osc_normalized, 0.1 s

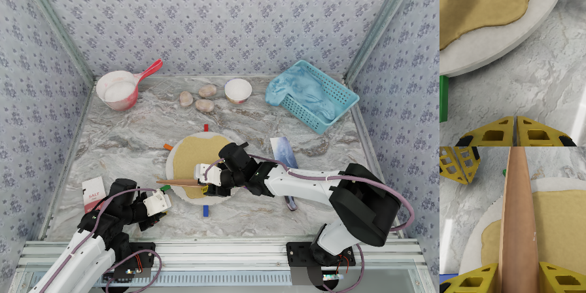R 200 50 84, 12 74 -66, 99 -2 15, 27. L 138 187 28, 35 -55 -75, -91 -40 -13, 0. Camera -113 -3 857, 50 0 -86, 0 -100 -1

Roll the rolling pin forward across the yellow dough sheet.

[0.004, -0.003, -0.017, -0.011, 0.017, 0.007, 0.64, 0.000, 0.000, 0.000, 0.000, 0.000, 0.000, 1.00]
